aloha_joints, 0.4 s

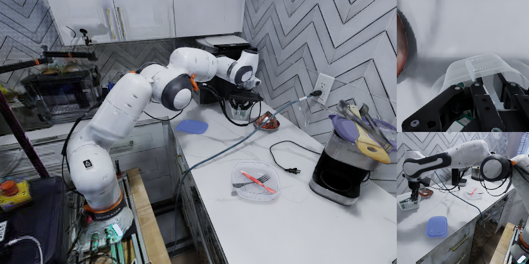R joints 6 43 13 -65 -2 113 -33, 738 223 39, 2 12 -99, -74 66 7, 21. Camera 109 -551 589, 35 74 -57, 90 -44 -2
[0.113, 0.752, 0.224, -1.137, -0.037, 1.968, -0.570, 0.24]

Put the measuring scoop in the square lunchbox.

[0.120, 0.789, 0.223, -1.081, -0.051, 1.952, -0.580, 0.24]
